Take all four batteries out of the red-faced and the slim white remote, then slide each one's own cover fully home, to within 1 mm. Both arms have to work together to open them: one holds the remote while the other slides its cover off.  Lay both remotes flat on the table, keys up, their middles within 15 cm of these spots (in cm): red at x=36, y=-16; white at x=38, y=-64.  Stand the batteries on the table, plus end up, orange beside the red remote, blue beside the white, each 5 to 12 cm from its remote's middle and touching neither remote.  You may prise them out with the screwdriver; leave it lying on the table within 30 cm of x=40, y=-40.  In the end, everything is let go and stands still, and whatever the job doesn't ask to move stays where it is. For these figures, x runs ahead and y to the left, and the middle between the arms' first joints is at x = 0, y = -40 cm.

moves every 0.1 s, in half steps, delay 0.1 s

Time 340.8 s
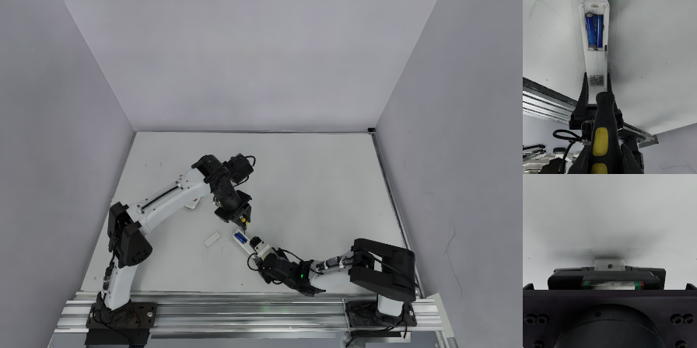C556 R496737326447565554430502429036 L484699336536589473567495574024

L505498496
L504494498
L500492500
L498494501
L498496501
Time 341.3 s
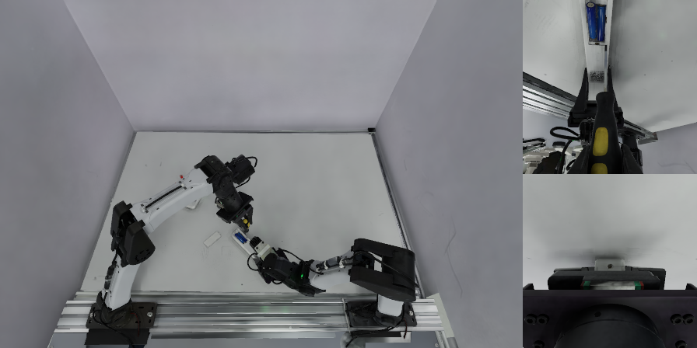C556 R496737326447565554430502429036 L485700336537588471567496575024

L496498500
L496498500
L497498499
hold
L499500498
L498504496
L499506494501502502490
L499510492
L500512489498502505490
L499516487498502505490
L498516490498502505490
L499516492
L498516490498502505490
L498516490
L498516490498502505490
L498516490
L498514490
L497514493
L498512494
L497510499
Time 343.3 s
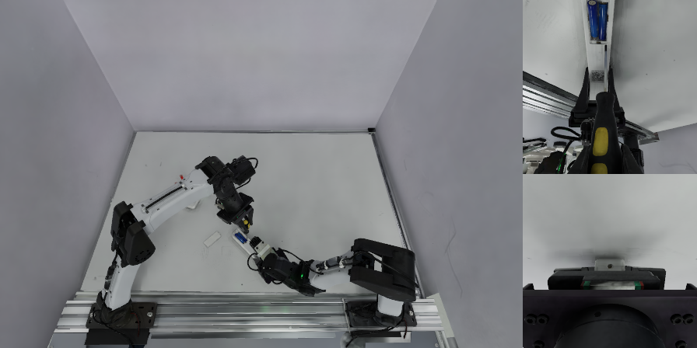C556 R496737326447566554430502429036 L485700335536588470567498574024

L498506501
L499504503
hold
hold
hold
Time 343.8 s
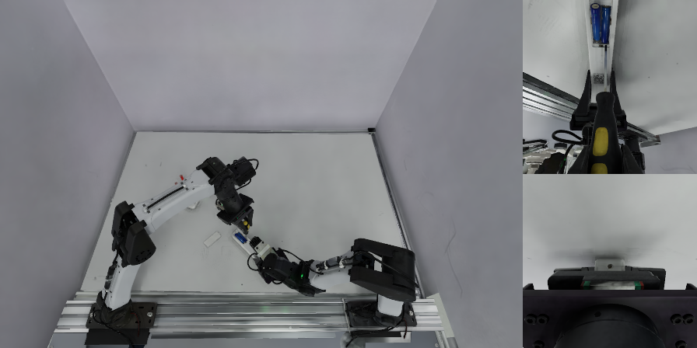C556 R496737326447566554430502429036 L485701335535589470567499574024

hold
hold
hold
hold
L500498500
hold
hold
L499498498
hold
hold
hold
hold
hold
hold
L502496499
L502496499
L502496499
L502496499
L502496499
L502496499
L503496501
L503496501
L503496501
L501496502
L501496502
L501496502
hold
L501496502
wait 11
L503498501
hold
L503498501
L503498501
hold
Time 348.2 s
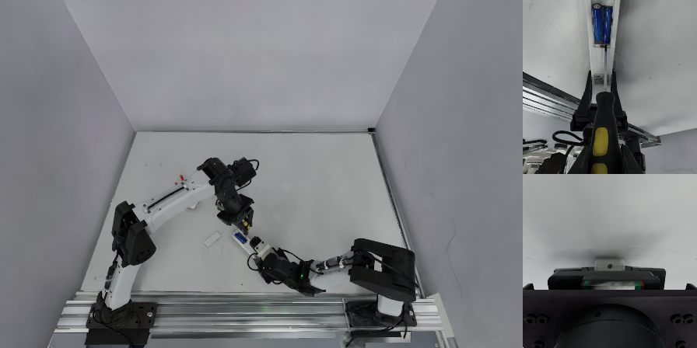C556 R496737326447566554430502429036 L485702335535589470567499574024

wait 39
L498504501
L498504501501500502490
L498506501
L498510501
L498512501500500504490
L498514501
L497516499
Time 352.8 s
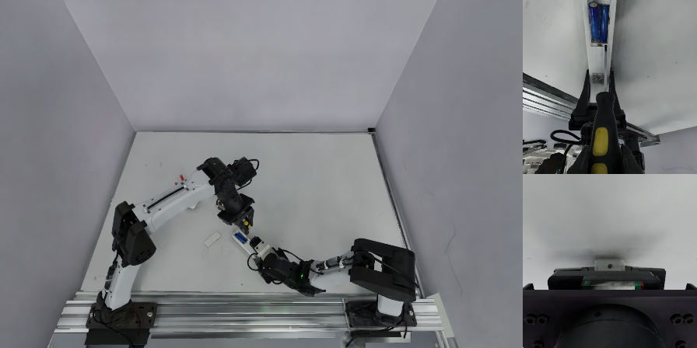C556 R496737326447566554430502429036 L485701335535589470567498574024

L496518502498500505490
L496520502496500506490
L496522502496500506490
L496522502496500506490
L496520500496500506490
L494518501496500506490
L496518500498500505490
L496516500498500505490
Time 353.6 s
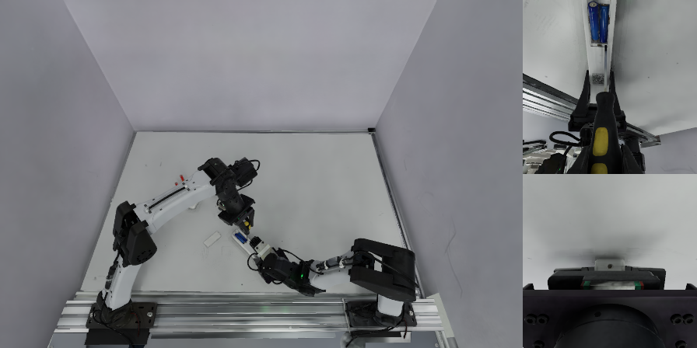C556 R496737326447566554430502429036 L485703335535589470567499574024

L496512500
L496508500
L496506500
L496506500
L496506500
L496506502
L496506502
L498506501
L500500500
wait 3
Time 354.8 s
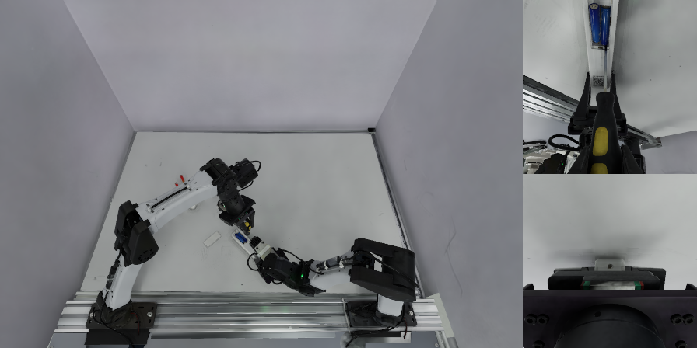C556 R496737326447566554430502429036 L486704335534589469567500574024

hold
L499498503
L497498503
L493498505502498499490
L492498508
L492498508
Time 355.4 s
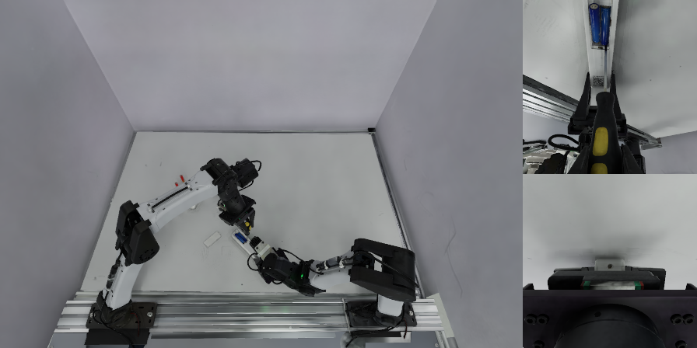C556 R496737326447566554430502429036 L486704335534589469567500574024

L492498506
L492498506
L492498506
L492498506
L492498506
L492498506
L492498506
L493498505
L495498504
L495498504
L495498504
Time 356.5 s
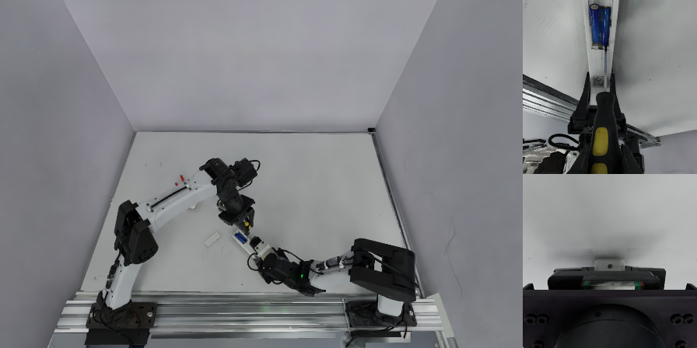C556 R496737326447566554430502429036 L485704335535588468567500574024

L495498504
L495498504
L495498504
L495498504
L495498504
L497498503
L497498503
L497498503
L497498503
L497498503
L497498503
L497498503
L497498503
L497498503
L497498503
L498498501
L498496501
L498494501
L497492499
L497490499
L497490499502498499490
L497488499
L497488499
L497492499
L500496500
L500496500502498499490
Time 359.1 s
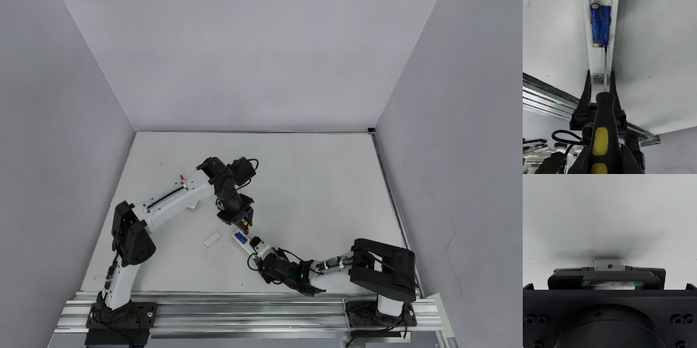C556 R496737326447566554430502429036 L485701335535588470567499574024

L500496500
L499494498
L500496500
L501502497
L505506496
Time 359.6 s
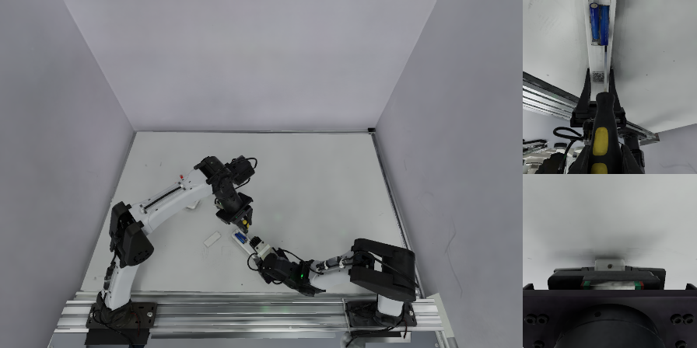C556 R496737326447566554430502429036 L484700335536589471567497574024

L505506496
L506506493497500499490
L508504492
L509504490497502499490
L511504489
L512504486
L511498485499502498490
L510492483500502496490
L509486481
L511482480502504495490
L516488482499504494490
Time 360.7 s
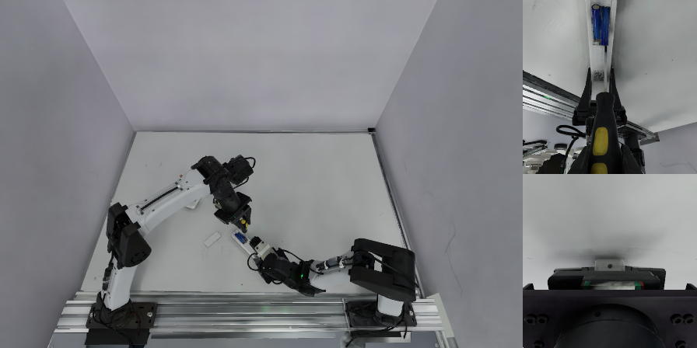C556 R496737326447566554430502429036 L483697335536589474567494574024

L517496480496504495490
L521502478494504496490
L521504478493504494490
L521504478493504494490
L521504478493504494490
L519504479491504495490
L516502482494504496490
